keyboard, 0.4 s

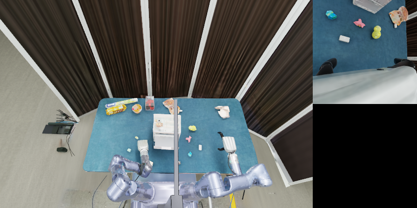R 441 1199 457, -42 77 48, 1 -52 85, 105, tips -7 67 139, -11 157 137, -22 85 85, -38 77 76, -54 79 68. L -98 1396 472, 21 98 5, -19 -1 98, 56, tips -5 86 124, 7 131 143, 19 82 84, 31 76 70, 49 80 63. Camera 1411, -1 84 54, 100 1 0

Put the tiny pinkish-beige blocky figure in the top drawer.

L> f1 x56 thumb -1 8 -14 index 2 -16 -4
